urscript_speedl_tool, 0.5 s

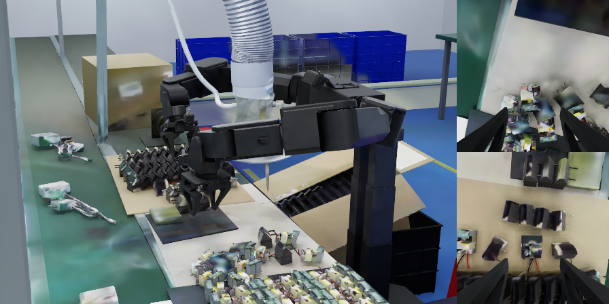R -138 601 1967, 14 92 -37, -91 -3 -41, 58. L -59 599 1507, -8 99 12, 79 -1 61, 58. Camera 728, 0 29 96, 100 0 0

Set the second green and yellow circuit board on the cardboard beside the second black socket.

speedl(in_tool([-0.003, 0.002, 0.001, 0.00, 0.01, 0.01]), a=5) # right
rq_move(104) # right
speedl(in_tool([0.000, 0.000, 0.000, 0.00, 0.00, 0.00]), a=5) # left
rq_move(101) # left
